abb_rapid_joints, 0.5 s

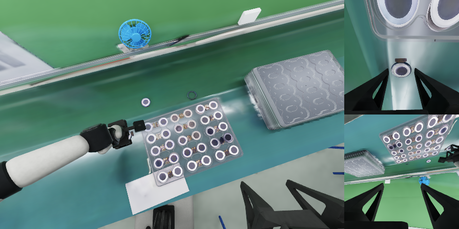R joints 52 83 116 -136 25 -68 -91, 277 -243 321, 56 3 -83, -3 100 2, 90. L joints -64 34 -87 -88 37 53 -26, 405 156 -1, 0 1 -100, -94 -34 0, 61. Camera 348 -59 589, 26 0 -97, 0 -100 0
T_ROB_R: MoveAbsJ [52.0,83.1,116.0,-136.1,24.9,-67.6,-90.9], vmax, fine, tool0;
T_ROB_R: g_MoveTo 89.5;
T_ROB_L: MoveAbsJ [-64.1,34.3,-87.3,-87.9,36.6,53.4,-26.3], vmax, fine, tool0;
T_ROB_L: g_MoveTo 60.7;

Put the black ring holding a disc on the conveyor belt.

T_ROB_L: MoveAbsJ [-63.5,34.4,-87.4,-87.4,36.1,52.5,-26.2], vmax, fine, tool0;
T_ROB_L: g_MoveTo 60.1;
